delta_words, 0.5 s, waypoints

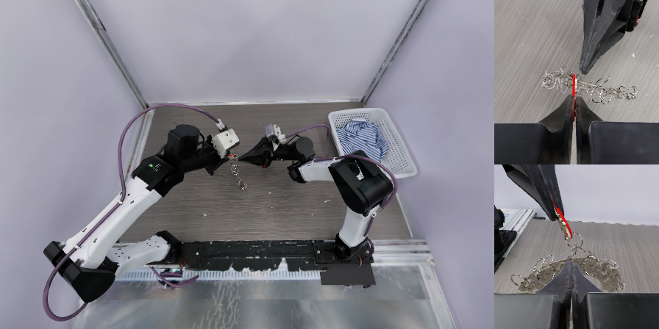R -33 637 389, -98 -19 -10, -11 0 99, 0. L -80 593 366, 67 52 53, 50 21 -84, 3. Camera 856, -2 87 49, 100 3 0

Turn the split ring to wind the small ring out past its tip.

R right 2 down 6 near 2 cw 3 open 13 L right 0 tipaway 0 close 3
